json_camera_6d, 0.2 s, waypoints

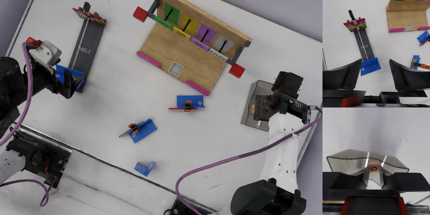R 342 6 834, 35 7 93, -11 99 -4, 30. L -276 -116 705, 52 -59 61, 80 60 -10, 91. Camera 865, 0 -3 -100
{"right": {"position": [0.342, 0.006, 0.834], "rotation": [0.931, 0.089, -0.355, -0.109, 0.993, -0.036], "gripper": 0.030}, "left": {"position": [-0.276, -0.116, 0.705], "rotation": [0.306, -0.540, -0.784, 0.797, 0.596, -0.100], "gripper": 0.091}}

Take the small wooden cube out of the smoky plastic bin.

{"right": {"position": [0.342, 0.006, 0.814], "rotation": [0.928, 0.094, -0.360, -0.114, 0.993, -0.035], "gripper": 0.000}, "left": {"position": [-0.276, -0.116, 0.705], "rotation": [0.306, -0.539, -0.785, 0.797, 0.596, -0.100], "gripper": 0.091}}
